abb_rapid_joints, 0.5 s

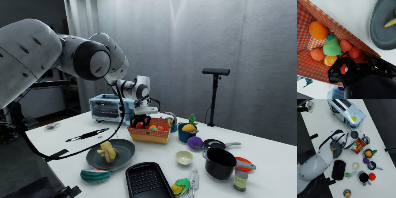R joints 2 53 17 -78 -9 125 -41, 685 200 62, -10 9 -99, -86 49 13, 55. Camera 110 -418 499, 71 65 -27, 66 -75 -5
MoveAbsJ [1.8,53.1,16.9,-77.6,-9.4,125.0,-41.3], vmax, fine, tool0;
g_MoveTo 54.6;

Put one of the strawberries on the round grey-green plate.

MoveAbsJ [2.1,54.7,16.6,-77.7,-9.7,126.9,-41.1], vmax, fine, tool0;
g_MoveTo 54.2;
